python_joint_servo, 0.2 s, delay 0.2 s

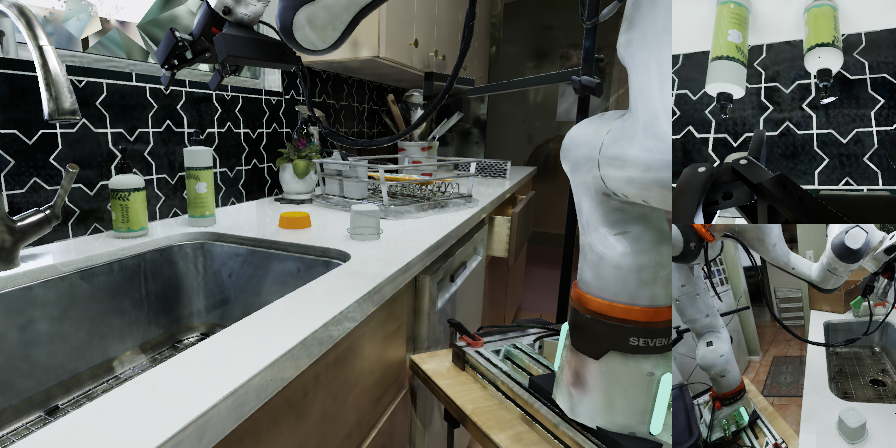R joints -16 -7 -24 -121 -45 158 54, 450 510 532, 65 40 -64, -52 85 0, 88. Camera -414 515 459, 93 -30 -20, -30 -95 0
arm.servo_j([-0.280, -0.120, -0.422, -2.117, -0.792, 2.765, 0.938])
arm.gripper.move(0.088)

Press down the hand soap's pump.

arm.servo_j([-0.278, -0.111, -0.423, -2.109, -0.791, 2.766, 0.937])
